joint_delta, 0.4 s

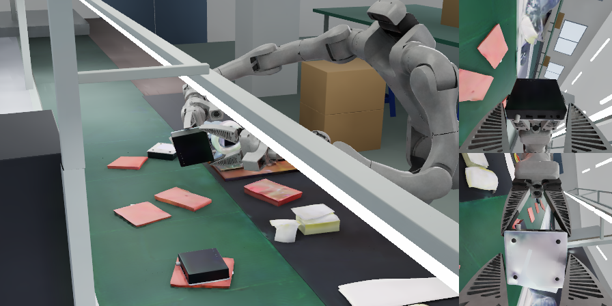R joints 14 -57 -79 -60 -12 66 4, 608 -98 222, 32 91 -25, 29 16 94, 119. L joints 54 21 17 -123 -132 6 31, 571 -59 227, 72 -69 -11, 29 16 94, 117. Camera 1116 1653 832, -32 -89 -33, -94 34 0

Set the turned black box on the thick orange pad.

R501491501503498513497501 L500503496503497505498459
